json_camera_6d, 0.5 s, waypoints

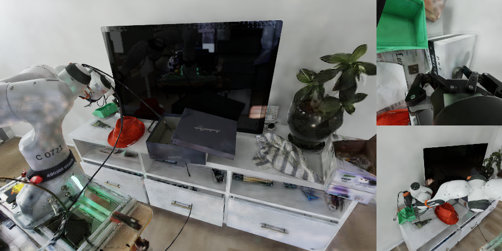R -473 -195 1463, 42 42 80, 34 -89 29, 86. Camera 695, -6 -84 -54
{"arm": {"position": [-0.473, -0.195, 1.463], "rotation": [-0.838, -0.150, 0.525, 0.343, -0.893, 0.292], "gripper": 0.086}}

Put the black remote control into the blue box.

{"arm": {"position": [-0.475, -0.199, 1.447], "rotation": [-0.844, -0.078, 0.530, 0.307, -0.882, 0.358], "gripper": 0.076}}
